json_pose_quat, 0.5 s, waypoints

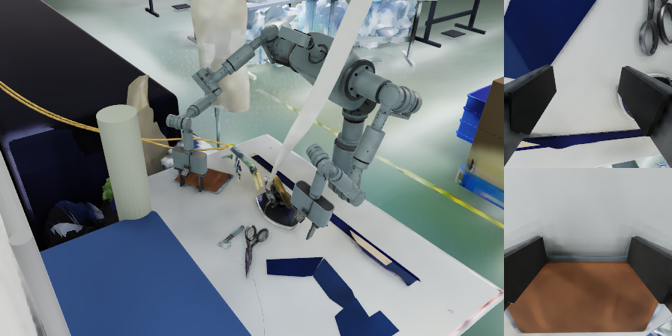R 611 -150 18, 1 0 -100, 52 -85 1, 88. L 458 421 112, 5 -20 -98, 15 -97 21, 65. Camera 1268 1301 1185, -46 -68 -56, -83 56 0
{"right": {"position": [0.611, -0.150, 0.018], "rotation": [0.003, 0.962, 0.272, 0.006], "gripper": 0.088}, "left": {"position": [0.458, 0.421, 0.112], "rotation": [0.103, 0.991, 0.079, 0.019], "gripper": 0.065}}

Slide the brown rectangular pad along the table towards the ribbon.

{"right": {"position": [0.589, -0.157, 0.020], "rotation": [0.010, 0.958, 0.285, -0.030]}, "left": {"position": [0.459, 0.422, 0.119], "rotation": [0.122, 0.988, 0.091, 0.021], "gripper": 0.060}}
